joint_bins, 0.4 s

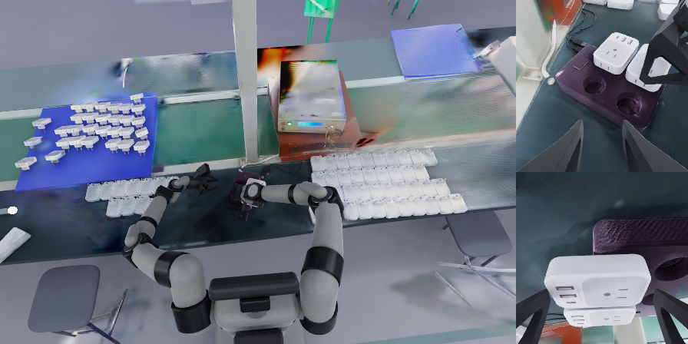R joints -74 14 -96 -79 -32 6 -53, 485 0 77, 34 -9 -94, 35 93 4, 89. L joints -40 40 -46 -65 33 -10 -60, 544 140 117, 18 -85 -50, -98 -21 0, 34. Camera -138 -11 1255, 54 -2 -84, -7 -100 -2

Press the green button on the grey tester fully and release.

132 167 152 99 165 158 158 255 128 128 128 128 128 128 128 97
